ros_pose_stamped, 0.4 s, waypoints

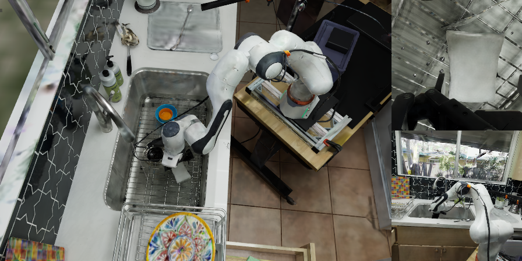R 653 -147 78, 1 10 -100, -96 27 2, 87. Camera 951 300 1492, -31 -34 -89, -75 66 0
pose: {position: {x: 0.6535, y: -0.1471, z: 0.0780}, orientation: {x: -0.605, y: 0.795, z: 0.035, w: 0.033}}
gripper: {position: 0.0872}

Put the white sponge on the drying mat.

pose: {position: {x: 0.6594, y: -0.1386, z: 0.0720}, orientation: {x: -0.606, y: 0.794, z: 0.028, w: 0.037}}
gripper: {position: 0.0878}
